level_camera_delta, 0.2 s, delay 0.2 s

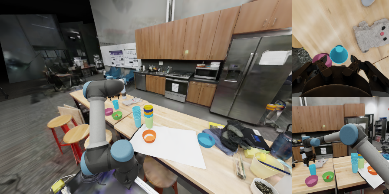R -433 537 1067, 0 100 -1, 93 0 36, 85. Camera 678, -2 44 90, 100 5 0

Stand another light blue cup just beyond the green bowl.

R507494498500500500501
